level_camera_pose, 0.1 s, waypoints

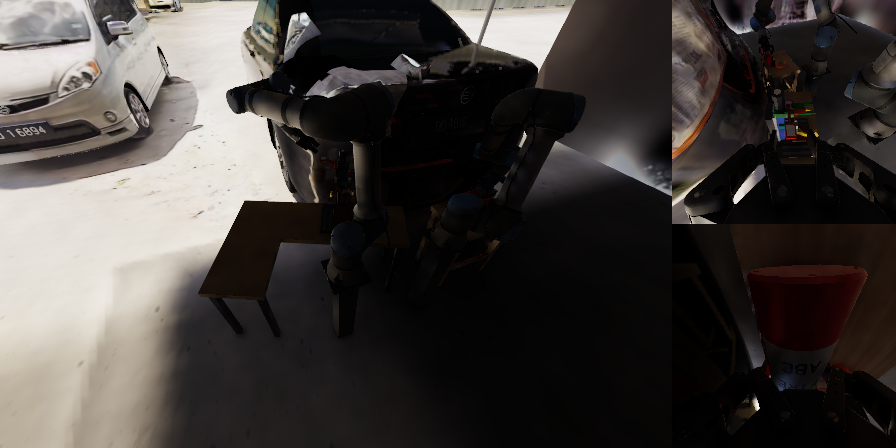R 808 911 1109, -43 89 -15, 34 1 -94, 71. L -89 538 997, 70 71 -4, -6 0 -100, 49. Camera 1448, 0 71 70, 100 0 0
R702728527457589485534501406071 L478634499570571496494500400049

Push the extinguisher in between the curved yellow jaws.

R703721526457589486534501406031
